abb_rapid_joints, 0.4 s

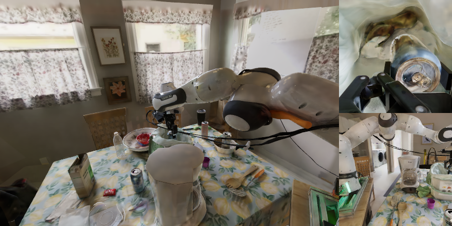R joints 12 60 -36 -60 30 111 98, 766 -117 195, -1 -4 -100, 89 -45 1, 66. Camera 228 477 663, 63 -69 -36, -75 -66 -7
MoveAbsJ [12.4,60.1,-36.5,-59.6,30.4,111.1,98.0], vmax, fine, tool0;
g_MoveTo 66.2;

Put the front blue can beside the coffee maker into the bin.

MoveAbsJ [10.4,63.6,-35.6,-55.2,30.8,111.3,98.1], vmax, fine, tool0;
g_MoveTo 65.5;
